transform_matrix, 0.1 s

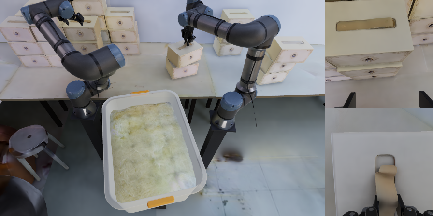R 499 -202 255, -1 0 -100, -79 -61 1, 27. L 373 541 420, 47 1 -88, 3 -100 0, 88. Camera -777 -98 1057, 63 3 -78, 8 -100 2
right matrix: 0.614 -0.789 -0.007 0.499 -0.789 -0.614 -0.001 -0.202 -0.003 0.006 -1.000 0.255; gripper: 0.027
left matrix: 0.880 0.027 0.474 0.373 0.026 -1.000 0.009 0.541 0.474 0.005 -0.880 0.420; gripper: 0.088

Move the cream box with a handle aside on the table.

right matrix: 0.614 -0.789 -0.002 0.499 -0.789 -0.614 0.003 -0.202 -0.003 -0.001 -1.000 0.280; gripper: 0.000
